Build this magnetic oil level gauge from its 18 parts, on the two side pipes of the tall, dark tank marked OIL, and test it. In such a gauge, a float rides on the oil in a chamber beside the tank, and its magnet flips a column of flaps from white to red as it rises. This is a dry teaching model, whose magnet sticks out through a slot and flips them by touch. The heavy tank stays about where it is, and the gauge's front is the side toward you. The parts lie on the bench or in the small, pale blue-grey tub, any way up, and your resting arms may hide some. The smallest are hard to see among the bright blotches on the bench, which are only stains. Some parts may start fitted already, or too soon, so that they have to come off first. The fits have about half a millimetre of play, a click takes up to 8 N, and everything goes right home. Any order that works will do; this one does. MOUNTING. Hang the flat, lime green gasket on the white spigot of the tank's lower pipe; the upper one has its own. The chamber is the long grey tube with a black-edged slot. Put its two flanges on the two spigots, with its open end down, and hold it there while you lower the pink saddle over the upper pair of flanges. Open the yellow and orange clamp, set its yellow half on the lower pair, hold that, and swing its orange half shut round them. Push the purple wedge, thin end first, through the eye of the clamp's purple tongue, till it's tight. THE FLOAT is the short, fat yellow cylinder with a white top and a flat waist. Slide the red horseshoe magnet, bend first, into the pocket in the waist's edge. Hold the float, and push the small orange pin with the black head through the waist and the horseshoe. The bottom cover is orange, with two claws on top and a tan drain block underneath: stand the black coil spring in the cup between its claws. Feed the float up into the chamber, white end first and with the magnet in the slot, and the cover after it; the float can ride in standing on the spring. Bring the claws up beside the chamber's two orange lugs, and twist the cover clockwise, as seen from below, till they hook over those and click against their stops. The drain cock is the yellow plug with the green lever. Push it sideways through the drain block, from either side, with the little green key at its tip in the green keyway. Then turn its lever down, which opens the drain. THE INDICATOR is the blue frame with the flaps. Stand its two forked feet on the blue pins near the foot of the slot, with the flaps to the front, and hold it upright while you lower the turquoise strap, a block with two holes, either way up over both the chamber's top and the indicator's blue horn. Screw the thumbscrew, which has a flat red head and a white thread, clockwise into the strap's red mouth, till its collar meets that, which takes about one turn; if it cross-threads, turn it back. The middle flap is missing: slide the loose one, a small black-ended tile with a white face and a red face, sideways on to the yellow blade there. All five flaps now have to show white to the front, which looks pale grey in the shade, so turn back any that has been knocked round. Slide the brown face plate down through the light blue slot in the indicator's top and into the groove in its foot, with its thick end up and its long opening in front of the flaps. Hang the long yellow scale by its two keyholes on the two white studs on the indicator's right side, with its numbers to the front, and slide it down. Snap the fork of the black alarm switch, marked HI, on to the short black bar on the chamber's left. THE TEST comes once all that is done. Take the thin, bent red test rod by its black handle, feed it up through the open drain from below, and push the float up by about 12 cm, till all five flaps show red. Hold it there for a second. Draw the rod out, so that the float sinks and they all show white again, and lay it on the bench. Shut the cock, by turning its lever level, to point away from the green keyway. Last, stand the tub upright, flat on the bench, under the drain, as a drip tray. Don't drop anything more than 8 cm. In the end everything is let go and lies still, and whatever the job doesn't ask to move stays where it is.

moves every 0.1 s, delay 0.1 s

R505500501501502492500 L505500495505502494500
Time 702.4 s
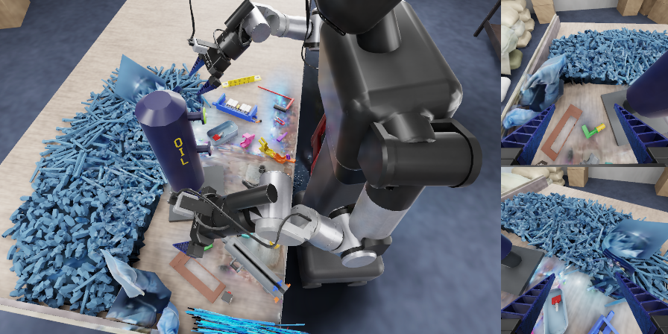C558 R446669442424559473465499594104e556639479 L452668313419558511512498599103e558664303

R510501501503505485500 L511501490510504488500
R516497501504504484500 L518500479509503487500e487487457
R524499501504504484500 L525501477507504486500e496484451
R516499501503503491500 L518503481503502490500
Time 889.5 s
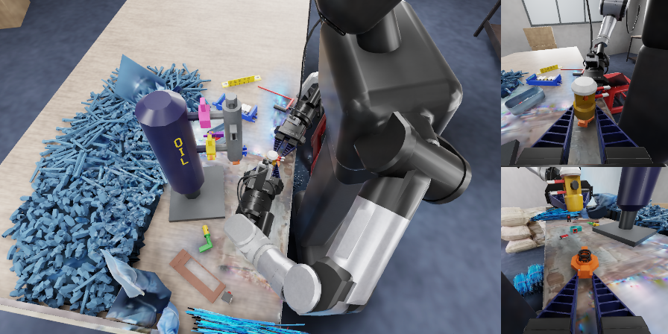C558 R521714395451518415413500550024e587640470 L515690376530516594595506469034e531638271

hold
R500488500 L491500490504500503490
R500477500 L482500481507501506490
R495472498499502500490 L472503478506499505490
R490472495500503500490 L469502480504499502490
R490475494 L470501483503499502490
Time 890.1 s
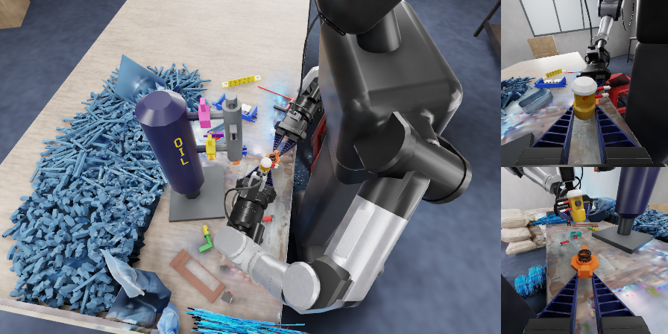C558 R519704394449518416414501552024e589634474 L506690368530509595594513469034e529639274

R485475492500502501490 L469500489501497500490
R480474490500503501490 L468499494499496498490
R478471488 L466497496499496496490
R487482493 L479497497499497498490
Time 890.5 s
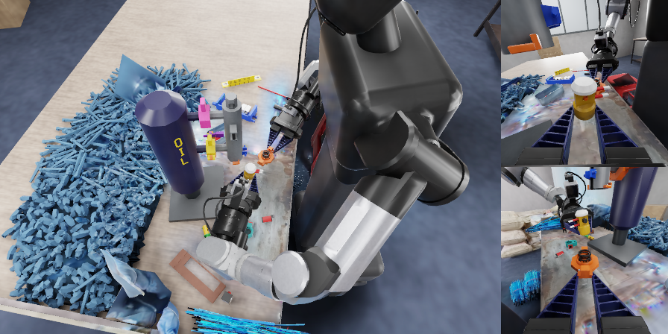C558 R513694390447519417416500554024e589631476 L494689365527508596595511472034e525639278

R486485493499501501490 L487494502497496497490
R483485492500503500490 L490490505497496494490
R483482490 L491488507498497495490
R488486491 L493491505497497496490
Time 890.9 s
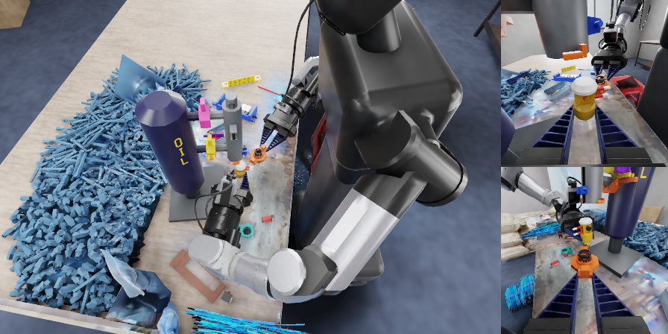C558 R507689387445518419417500556024e587631478 L489687366522511597597505477034e523637278

R492491495 L496494504498498497490
R488488493500502500490 L499488503499499498490
R482485490500504500490 L499482502498498497490
R488487492 L500486502
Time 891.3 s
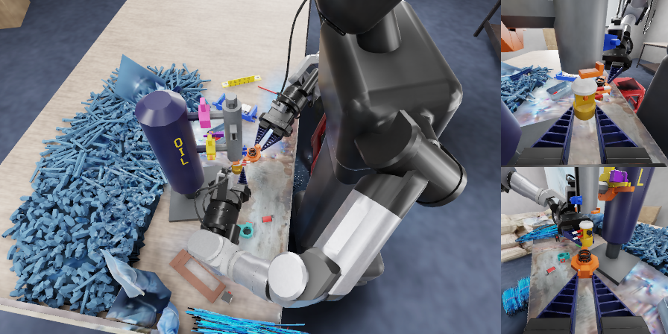C558 R501684384443519420419499558024e584631479 L487682367519514597598499481034e523634275

R496495497 L501495502
hold
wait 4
L500490499
L499480498
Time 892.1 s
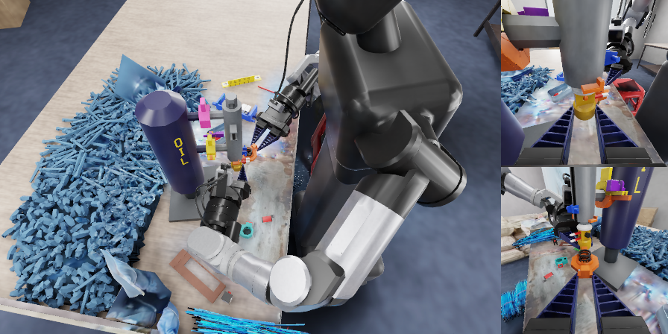C558 R500683383442518420419500559024e583632479 L488680367519514597598498481034e523632272

L498475498501501502490
L499475499
L500485500
L500494500
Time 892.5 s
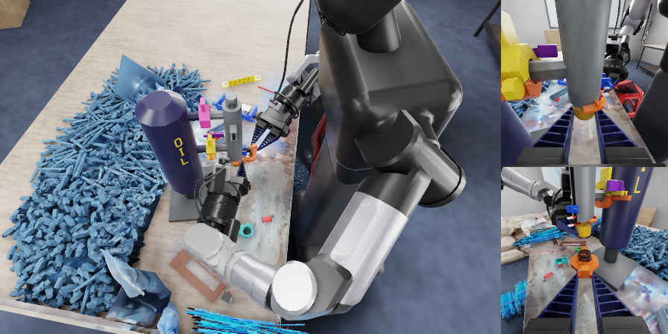C558 R500683383442518420419500559024e583633479 L487671366520513597598500480034e523628269

hold
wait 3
R493501490
R486502480
R490499485
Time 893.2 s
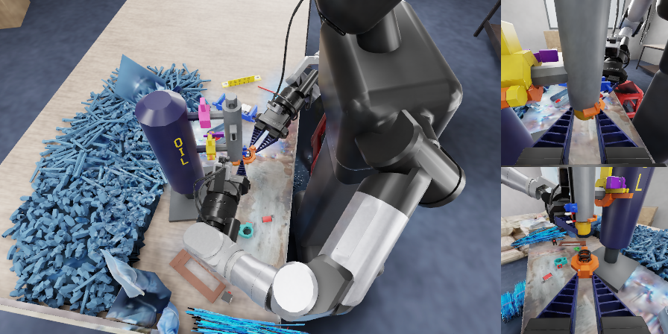C558 R498683380442518421419500559024e582634478 L487671366520513597598500480034e523627269

R492500487
R491501486
R490500486500500500490
R493501491
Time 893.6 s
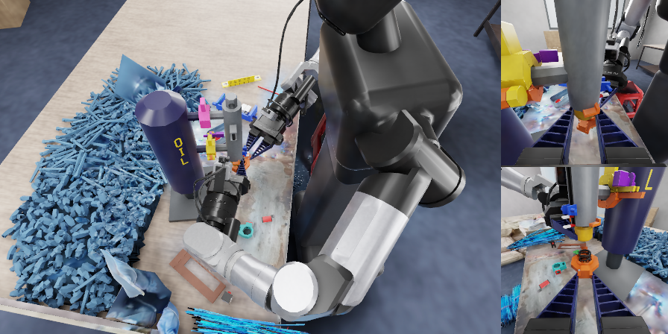C558 R494683374442518421419500559024e576640476 L487671366520513597598500480034e523627269

R495498493
R496496494
R496495493
R497496494
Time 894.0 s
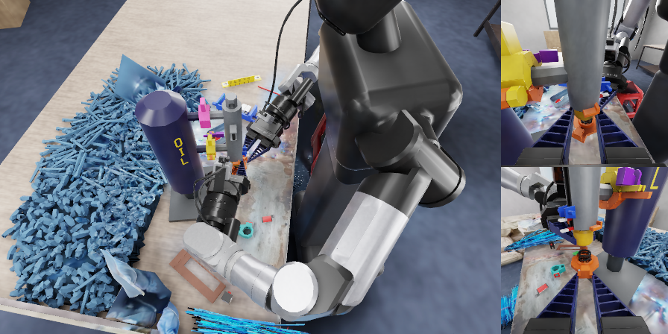C558 R492683372442519421419500559024e573641475 L487671366520513597598500480034e523627269

R497496495
R497496496
R497496495
R498496496
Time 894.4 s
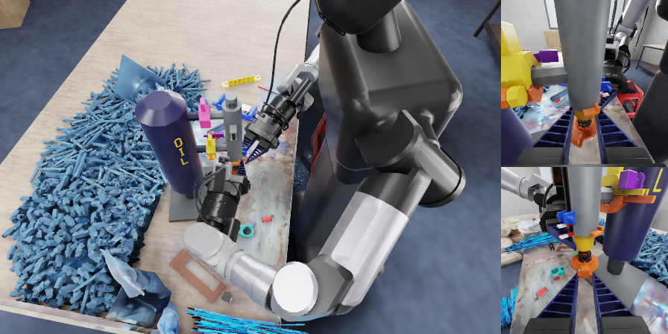C558 R491682370442519421419500559024e571642475 L487671366520513597598500480034e523627269

R499497498
hold
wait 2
R502497502
R503494504500500501490
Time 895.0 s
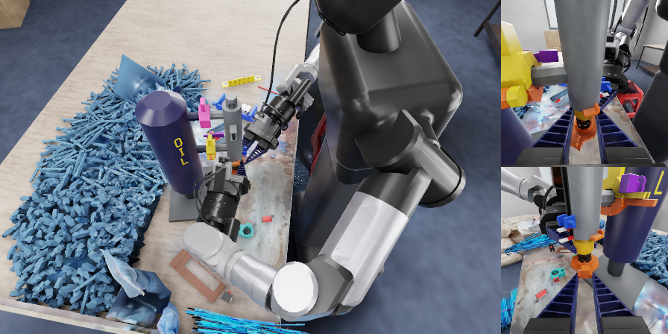C558 R490681369442518421419500559024e570643475 L487671366520513597598500480034e523627269

R501496504
R500498502
hold
hold
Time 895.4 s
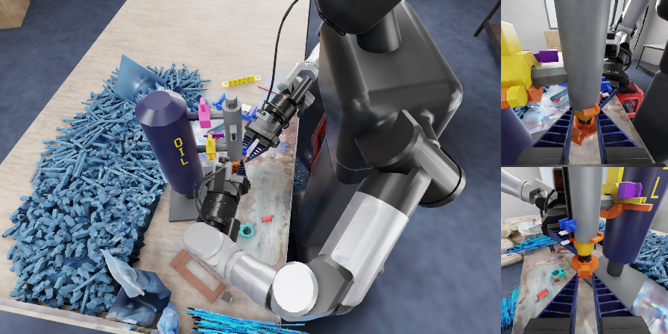C558 R491680370442518421419500559024e571642476 L487671366520513597598500480034e523627269

L500500500500500500514
L500500500500500500509
L500500500500500500507
hold
hold
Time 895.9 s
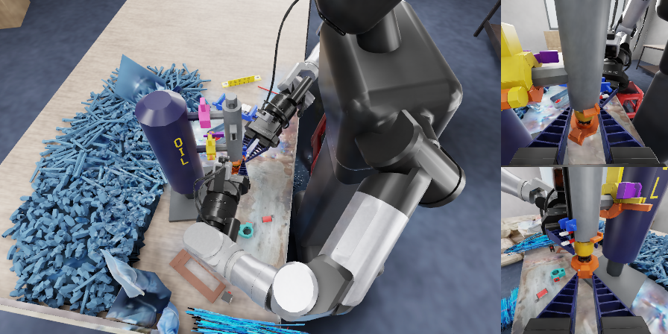C558 R491680370442518421419499559024e571642476 L487671366520513597598500480043e523627269

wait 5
L497499489
L495498479
L493498477
L496499488
L497499490
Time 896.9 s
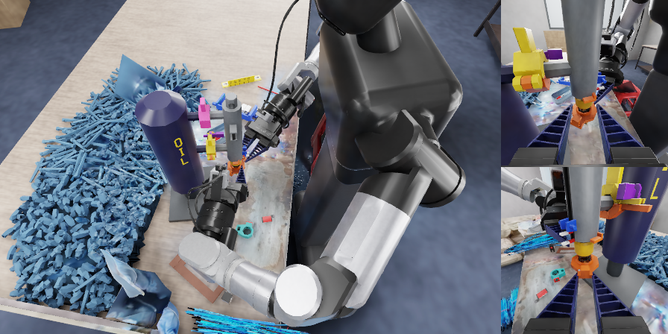C558 R491680370442518421419499559024e571642476 L486670359520513597598499480043e524626267

L497498489
L496498488
L497498491
L497499493
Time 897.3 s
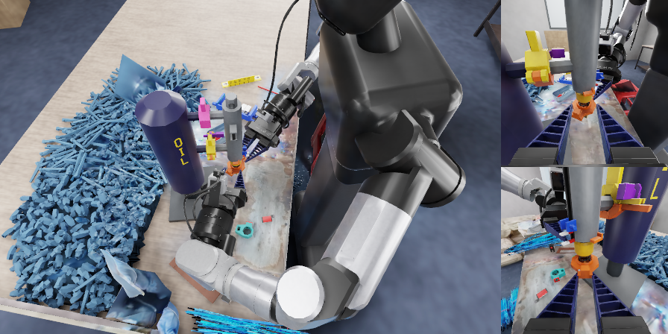C558 R491680370442518421419499559024e571642476 L485669355520513597598499480043e524625266

L497499494
L497499494
L498498494
L498498494
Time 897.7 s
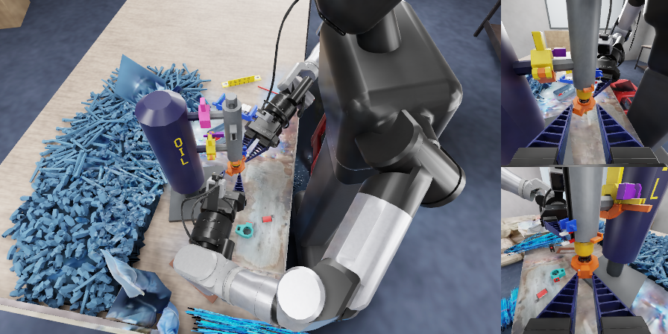C558 R491680370442518421419499559024e571642476 L485669353520513597598499480043e524625266

L498499496
L498500498
hold
hold
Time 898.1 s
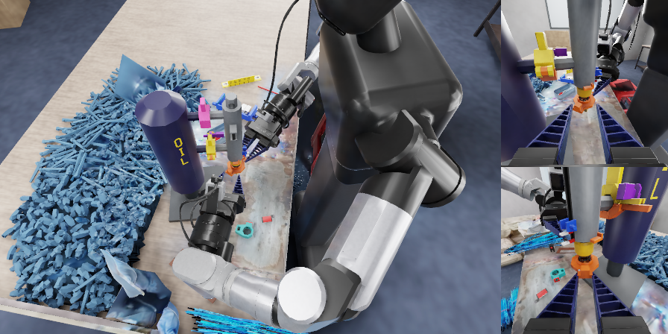C558 R491680370442518421419499559024e571642476 L484669352520513597598499480043e525624266

hold
hold
hold
R500498500
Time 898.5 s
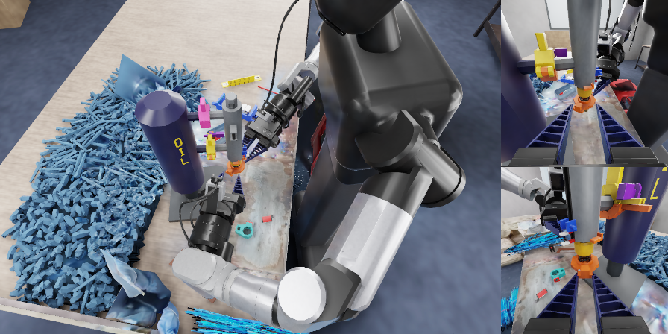C558 R491680370442518421419499559024e571641476 L484669352520513597598500480043e525624266

R500495500
R500495500
R500497500
R499497500
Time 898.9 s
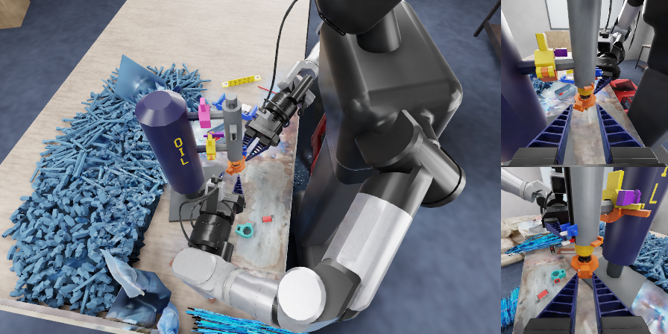C558 R491678370442518421419499559024e571641476 L484669352520513597598500480043e525624266

R499495500
R499494499
R500496499
R500496500
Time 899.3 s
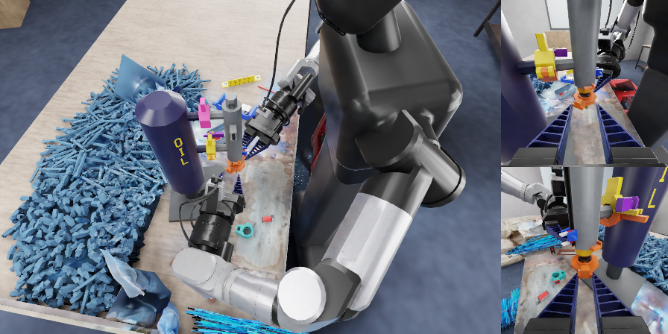C558 R491676370442518421419499559024e571640477 L484669352520513597598500480043e525624266

R500495500
R500495500
R499497500
R499496500
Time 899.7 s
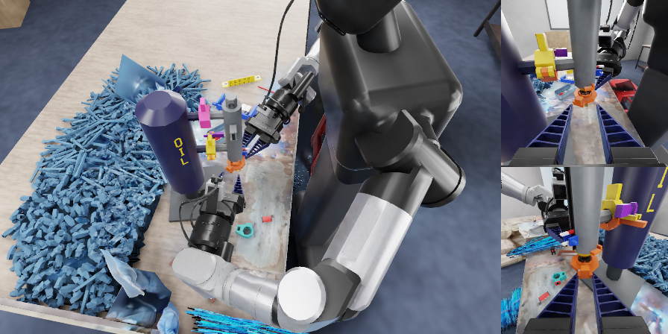C558 R491674370442518421419499559024e570640478 L484669352520513597598500480043e525624266

R499495500
R499494500
R499496500
R500496500
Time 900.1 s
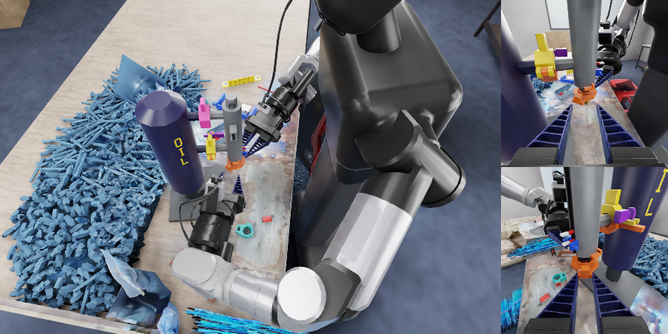C558 R491672370442518421419499559024e570639478 L484669352520513597598500480043e525624266

R500495500
R499495500
R499497500
hold
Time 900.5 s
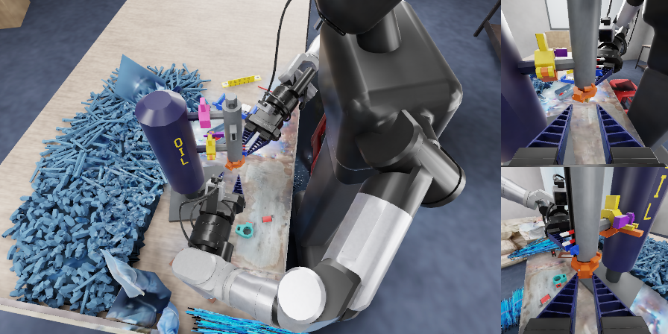C558 R491670370442518421419499559024e569638479 L484669352520513597598500480043e525624266

hold
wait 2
R499499499498501502490
R499499498496501503490
hold
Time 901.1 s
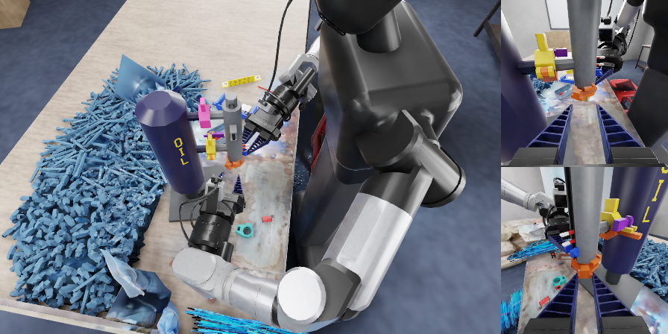C558 R491670369441514421420499560024e571639478 L484669352520513597598500480043e525624266

hold
R500499500
R500497500
R500496500
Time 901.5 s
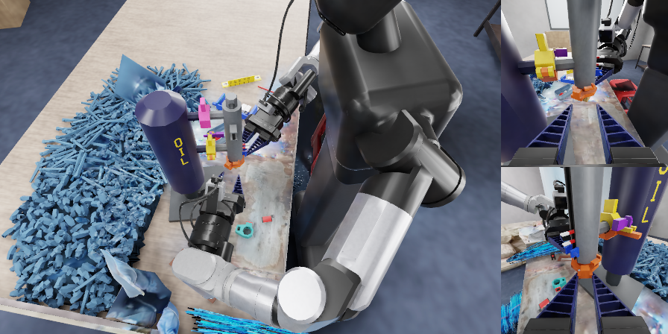C558 R491670369441514421420499560024e572640477 L484669352520513597598500480043e525624266

R500496500
R500496500
R500496500
R500496500
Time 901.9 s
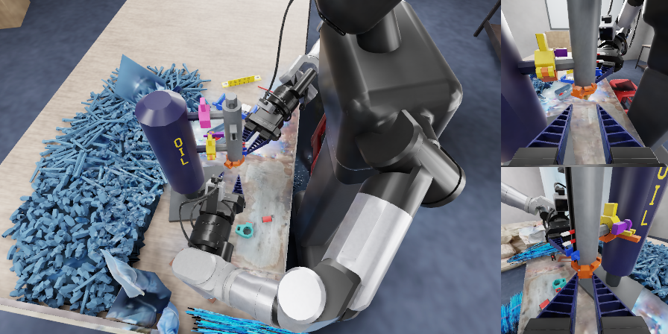C558 R491668369441514421420499560024e572639478 L484669352520513597598500480043e525624266

R500494500
R500494499
R499494498
R500494497
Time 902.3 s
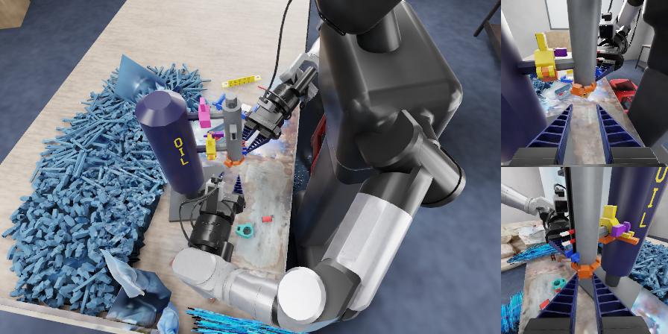C558 R491667370440515421420499560024e571639478 L484669352520513597598500480043e525624266

R500500500500500500490
hold
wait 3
R499499501500493500490
R497499502500485500490
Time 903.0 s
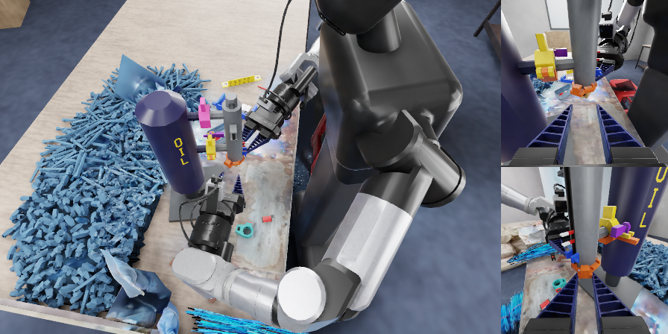C558 R491667370443515419418500557024e567637480 L484669352520513597598500480043e525624266

R497500501501489501490
R497500500501489501490
R497500501500484500490
R495500502500482501490
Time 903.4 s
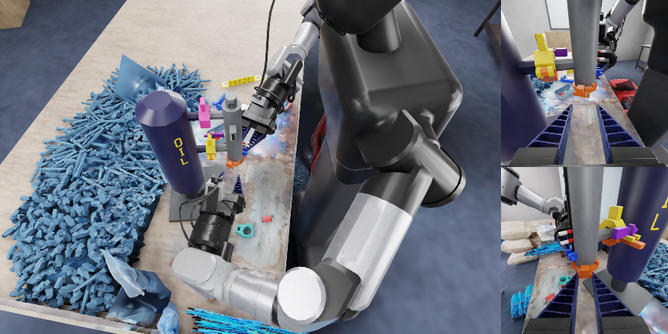C558 R490667370461515409408500539024e552629486 L484669352520513597598500480043e525624266

R494500502500482501490
R496501501501489500490
R496501501501490500490
R496500500500485500490
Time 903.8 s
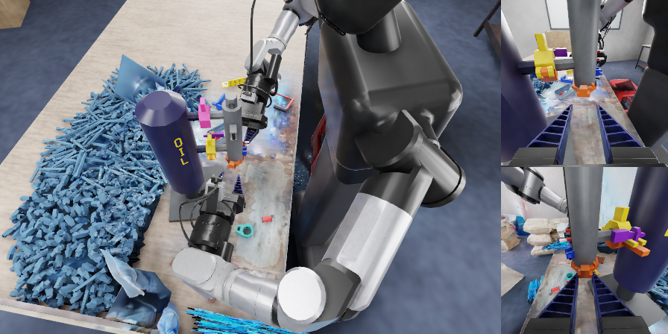C558 R488667371480514403402500520024e537621486 L484669352520513597598500480043e525624266

R496500501500490501490
R496500500500490501490
R496500499500485500490
R495500500501489500490
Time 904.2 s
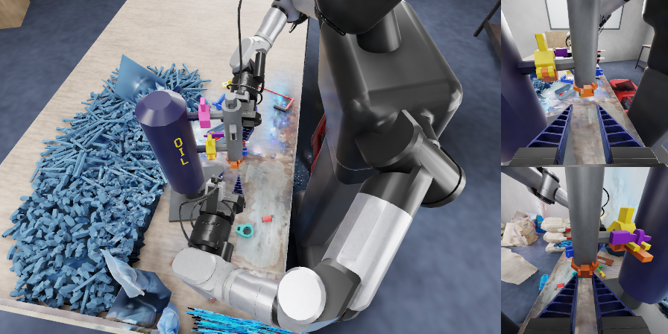C558 R487667371496514401400499504024e530619484 L484669352520513597598500480043e525624266

R496500500500493500490
R498500500500492500490
R497500499500492500490
R496500499500493500490
